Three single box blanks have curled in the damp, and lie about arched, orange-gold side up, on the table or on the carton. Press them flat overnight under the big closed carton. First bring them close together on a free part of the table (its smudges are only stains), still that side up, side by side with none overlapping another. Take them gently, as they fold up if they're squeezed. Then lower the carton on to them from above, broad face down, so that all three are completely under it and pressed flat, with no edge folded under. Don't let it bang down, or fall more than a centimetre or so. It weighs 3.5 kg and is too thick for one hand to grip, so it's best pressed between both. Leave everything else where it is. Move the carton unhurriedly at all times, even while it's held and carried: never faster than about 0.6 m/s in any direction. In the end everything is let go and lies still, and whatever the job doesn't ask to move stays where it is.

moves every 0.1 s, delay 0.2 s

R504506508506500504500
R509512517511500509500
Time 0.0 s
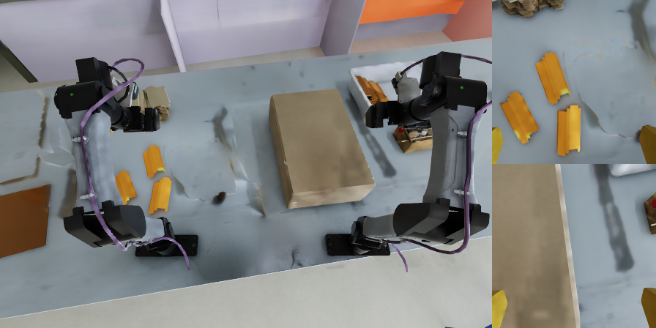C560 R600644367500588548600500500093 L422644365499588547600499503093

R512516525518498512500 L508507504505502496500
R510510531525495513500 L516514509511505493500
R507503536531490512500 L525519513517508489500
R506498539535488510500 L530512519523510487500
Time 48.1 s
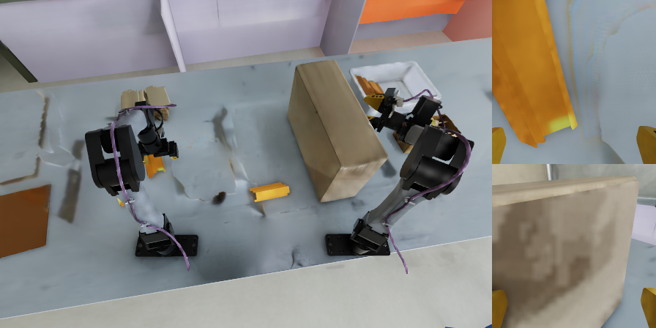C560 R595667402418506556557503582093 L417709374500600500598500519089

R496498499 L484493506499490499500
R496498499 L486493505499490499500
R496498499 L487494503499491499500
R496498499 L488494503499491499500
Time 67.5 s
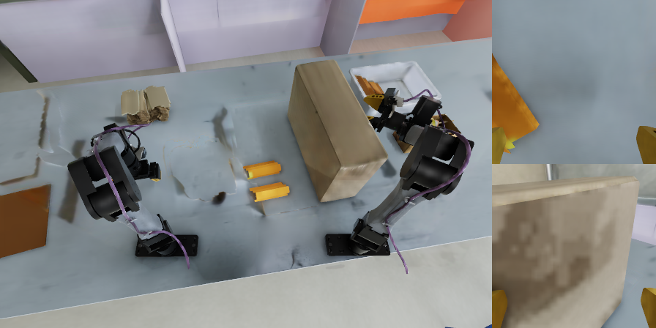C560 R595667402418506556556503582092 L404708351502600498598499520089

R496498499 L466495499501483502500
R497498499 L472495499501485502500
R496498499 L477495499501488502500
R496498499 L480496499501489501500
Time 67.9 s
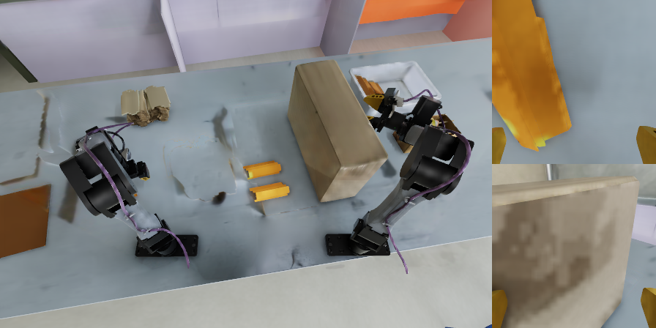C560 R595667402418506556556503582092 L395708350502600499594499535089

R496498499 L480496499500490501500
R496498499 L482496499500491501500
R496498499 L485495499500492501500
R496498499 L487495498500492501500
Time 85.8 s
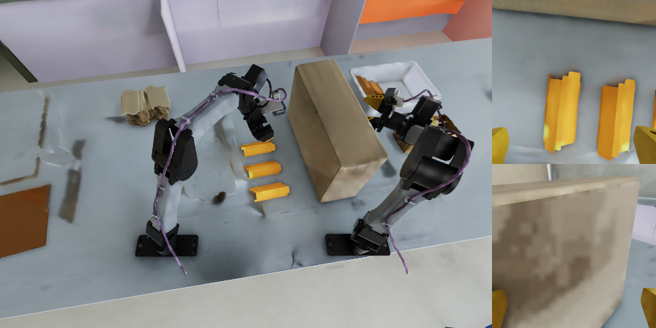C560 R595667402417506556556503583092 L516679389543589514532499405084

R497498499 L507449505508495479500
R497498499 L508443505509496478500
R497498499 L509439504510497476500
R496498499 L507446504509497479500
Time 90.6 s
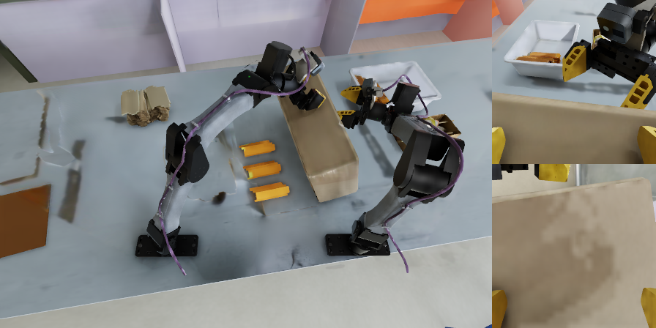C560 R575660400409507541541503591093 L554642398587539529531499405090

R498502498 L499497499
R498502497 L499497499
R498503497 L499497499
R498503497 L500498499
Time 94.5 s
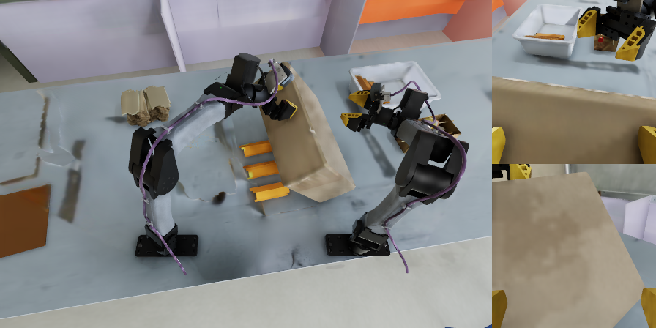C560 R583663399412507548548505588093 L533647392586541530534498406090

R537534511503510498500 L492551498493502507500
R533536510504509497500 L493551498493502507500
R528536508504508496500 L494550498493502506500
R523538508504506497500 L495549498493502506500
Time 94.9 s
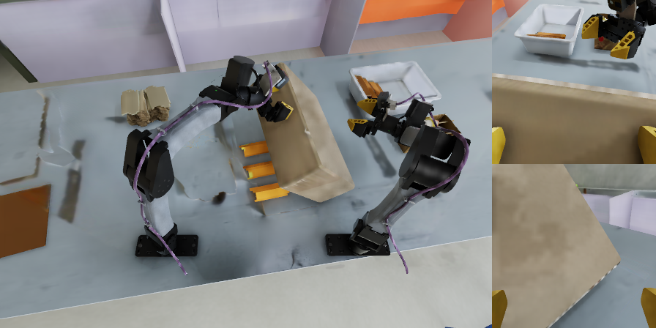C560 R592673401417507555555507583093 L530648392586540531534498406090

R519539508505505496500 L495549498493503506500
R517539507505505496500 L496548498493502506500
R513540506505504496500 L497547498493502506500
R510540506506503495500 L497546498494502506500
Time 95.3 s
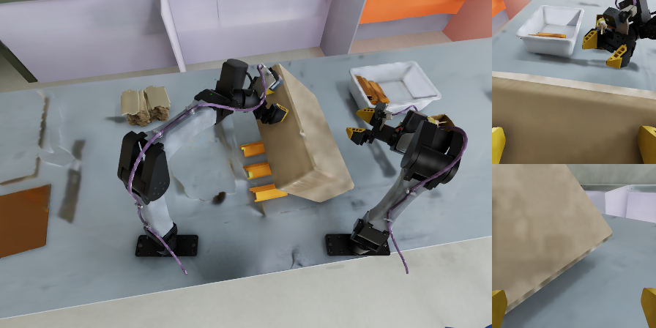C560 R595686401418507556557508582093 L527649391587539531534498406090

R508537506506503495500 L499545498494502506500
R499537505506501496500 L499544498494502505500
R490535504506499496500 L499544498494503505500
R486531505506497496500 L500543498494503505500
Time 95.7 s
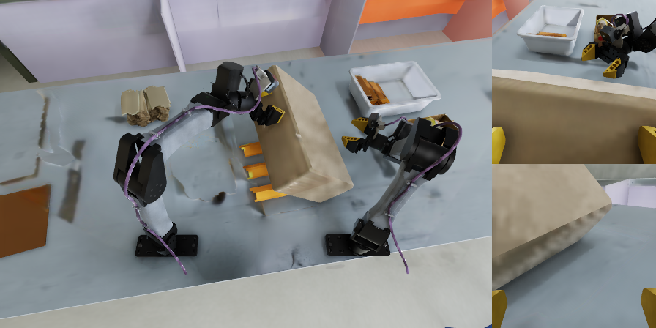C560 R595698401418508556557508582093 L524650391587537531534498406090

R477521504505495496500 L501543498494502505500
R476513504505494497500 L502542498495502505500
R476509503505495497500 L503541498495502505500
R481510503504496497500 L504541498494502505500
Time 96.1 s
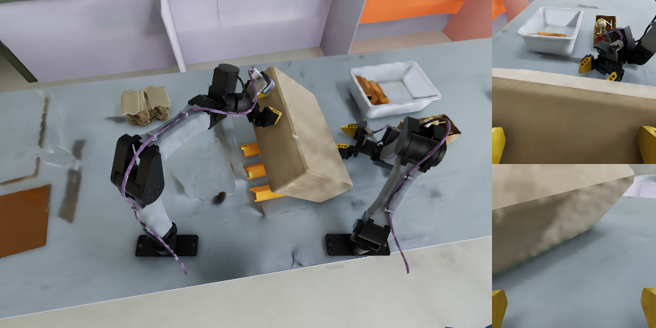C560 R587707400414507550551507586093 L522651390588536530534498406090

R486509502503497498500 L505541499494502506500
R490508504502499498500 L505540498494502506500
R493508504502499498500 L506540498494502506500
R494508504 L505541498494502506500
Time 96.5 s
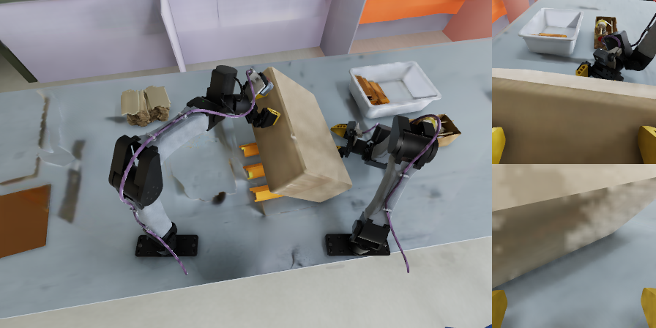C560 R578708399410507543544504590093 L521651390588535531534498406090

R497508504502500499500 L506540498494502506500
R497509504 L506540499494502506500
R497509505501501499500 L506540499494502506500
R497507505501500499500 L506540498494503506500
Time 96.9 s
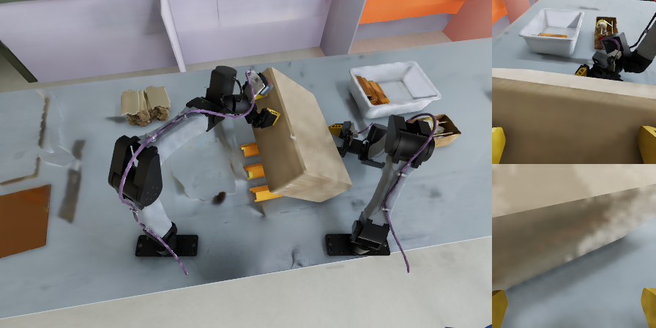C560 R574708399409507540540503592093 L521651390588535531534498406090

R500506505 L506540498494502506500
R503506506 L506540499494502506500
R504506506 L506540499494502506500
R504506506 L507540499494502506500
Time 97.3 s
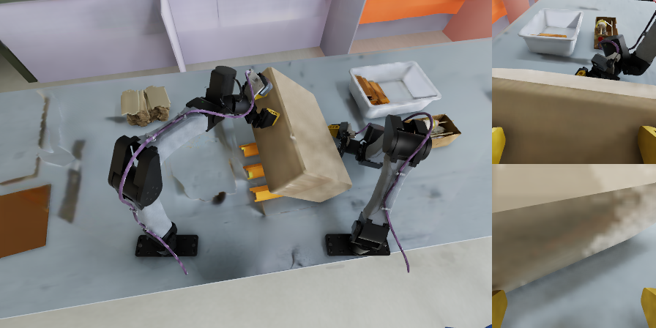C560 R572708398408507538538503592093 L521651390588535531534498406090

R504506506 L507540499494502506500
R504506506 L507540499494502506500
R505505506 L507540499494502506500
R505501507502503499500 L507540498494502506500
R505498507502503498500 L507540499494502506500
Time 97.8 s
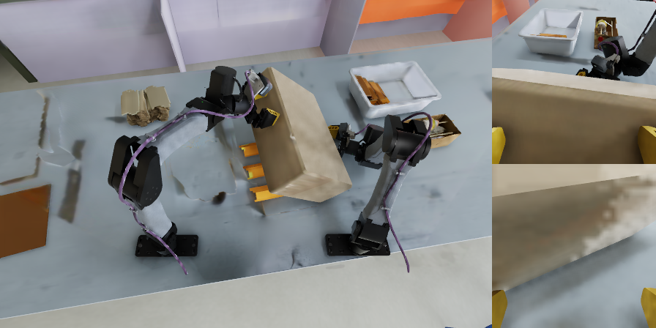C560 R572710398408507538538504592093 L521651390589535531534498406090

R505498507502502498500 L507540499494502506500
R504499505 L507540498493502506500
R503500504 L507540499493502506500
L507540499493502506500
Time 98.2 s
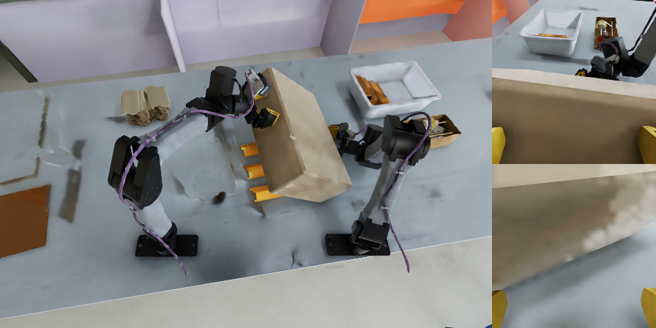C560 R572710399408507538538502592093 L521651390589535531534498406090

L507540499493502506500
L507540499493502506500
L507540499493502506500
R500498499 L507540499493502506500
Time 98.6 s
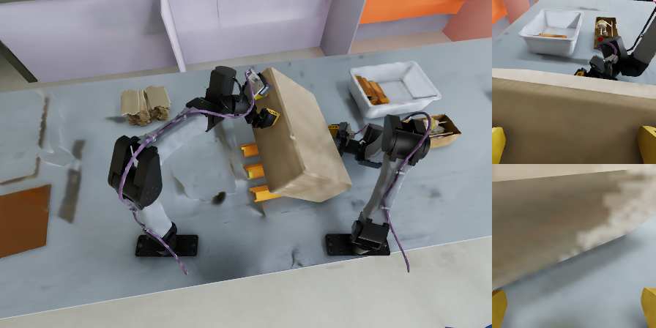C560 R572710400408508539539502592093 L521651390589535531534498406090

R500497500 L507540499493502506500
R500497500 L507540499494502506500
R500497500 L506540499494502506500
R500497500 L507540499493502506500
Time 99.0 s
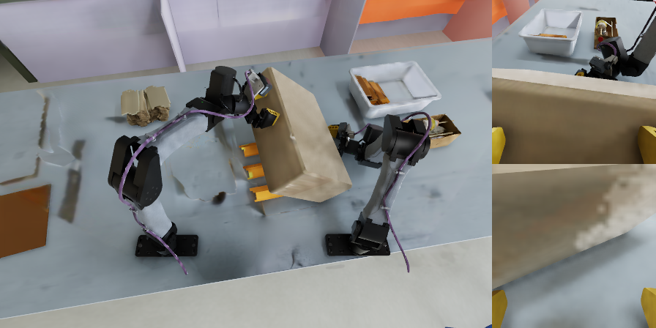C560 R572711399408508539539503592093 L521651390589535531534498406090

R500497500 L507540499493502506500
R500497500 L507540499493502506500
R500497500 L507540499493502506500
R500497500 L506540499493502506500
R500497500 L507540499494502506500
L507540499493502506500
R494497497500498501500 L501546497494502506500
R487495495499495502500 L495552496494502505500
R483493492499493503500 L491553494494502504500
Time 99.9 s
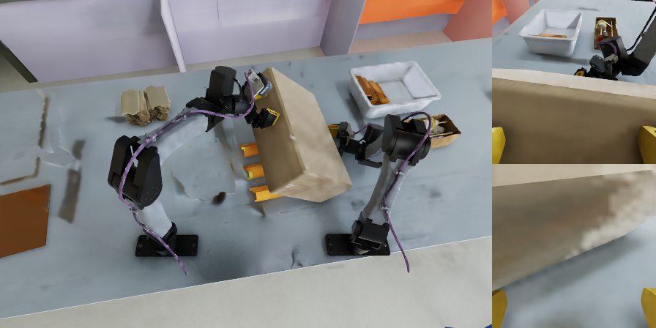C560 R572710400408508539539502592093 L521651390589534531533498406090

R480491490499491504500 L492551494494503503500
R478490487499490505500 L495547494495503502500
R477490485499489505500 L497544494497503501500
R477491483499489505500 L496541494498503500500
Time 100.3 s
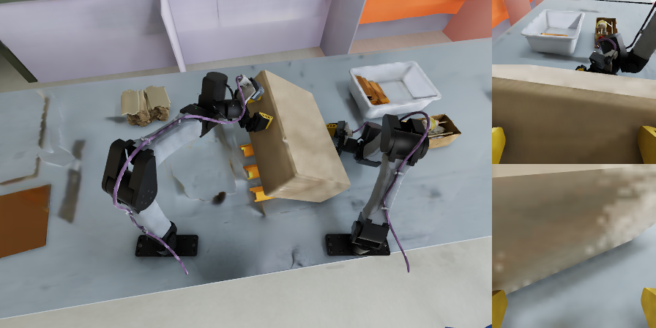C560 R569708399407507536536502593093 L515654389589532531534498406090

R472492481497487505500 L497537493499504498500
R469493479496485505500 L498534493500504497500
R465493477496483505500 L500531493502504496500
R462494475496483505500 L501527494503504495500
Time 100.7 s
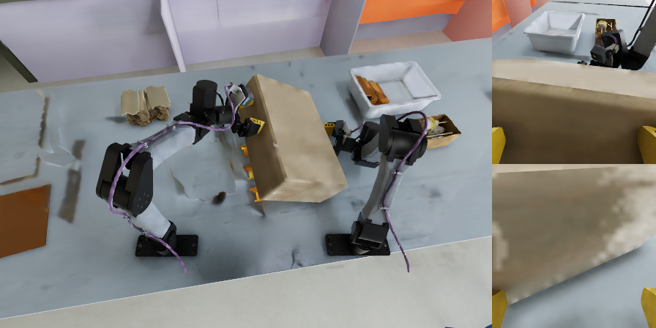C560 R567707399406506535535502594093 L508659387591528532534498406090

R459494473496482505500 L502523494504505495500
R458495473496482505500 L504520494504505494500
R457497472496482505500 L507516494504504494500
R456498472496481504500 L509512495505504494500
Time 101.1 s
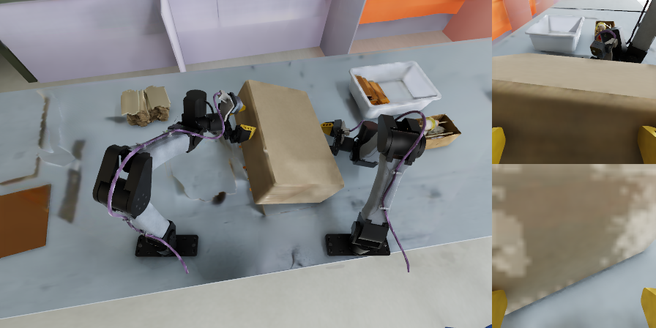C560 R565706398406505533533503594093 L502664386592523532533499406090

R456499472496481504500 L512508496506505493500
R455501472496481504500 L513505496507505493500
R455502472496481504500 L514503496507506492500
R454502472496481504500 L513502496508506492500
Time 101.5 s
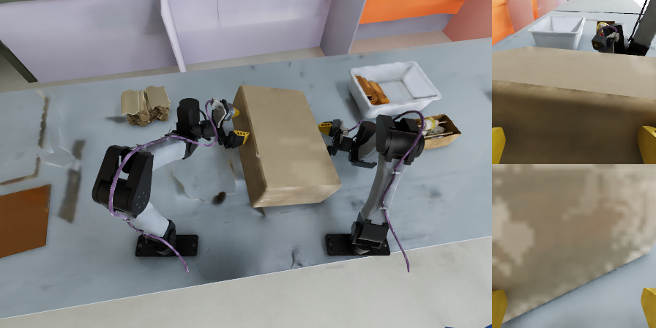C560 R564705398406505533533503594093 L497669385592520533534499406090

R454504472495482504500 L513500497508506491500
R454505472495482504500 L514498497509506492500
R454506473495482503500 L516495498509505492500
R454507473495482503500 L516493498510505492500
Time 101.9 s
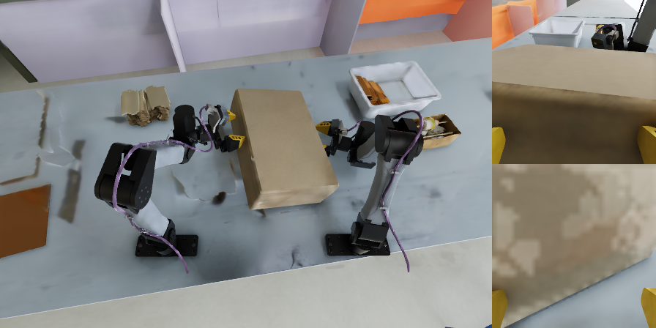C560 R563705398405505532532502595093 L494673384593515533533500406090

R454508473495482503500 L516492499510505492500
R454509474495483503500 L515493499510504492500
R454510474495483503500 L515492499510504492500
R454511474495483502500 L516491499510504492500
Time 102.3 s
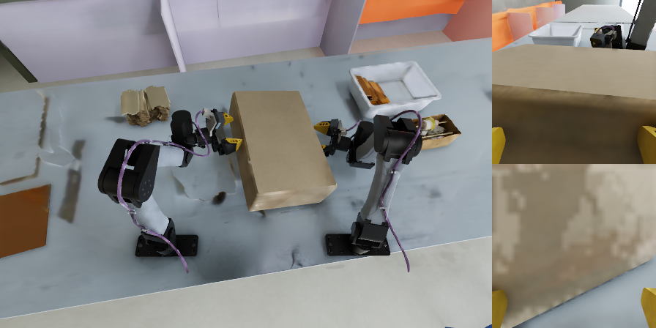C560 R562704398405504532532502595093 L492676384594511532532500405090

R454511474494483502500 L516489500511504492500
R454512475494484502500 L517488500511503493500
R454513475494484502500 L516488500511503493500
R454513475494484502500 L516488501511502493500
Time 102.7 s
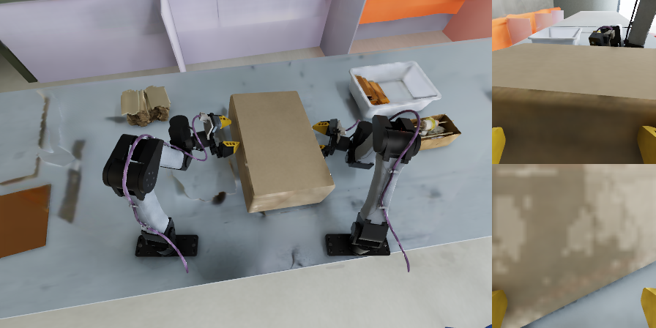C560 R561704398405504531531502595093 L490679383595507531531501405090

R454514475494484502500 L516487501510502493500
R455514475494484502500 L517486502510502493500
R455515475494485502500 L518485502510502493500
R456515476494485502500 L517487502509501494500
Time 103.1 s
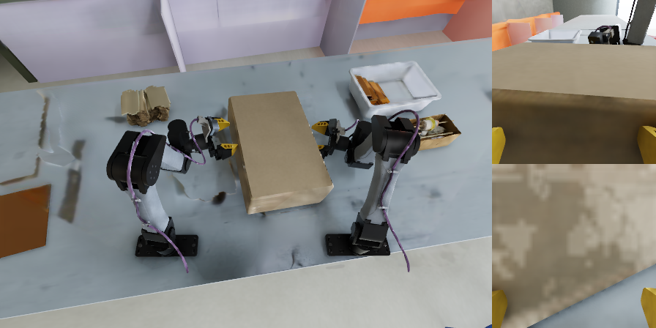C560 R560704398405504530530502595093 L488681383595505531531502405090

R456515476494485502500 L516490502508500495500
R458515477495486502500 L515494503506500496500
R460515478495486502500 L515496503505500496500
R460515478494486501500 L516494503505500496500
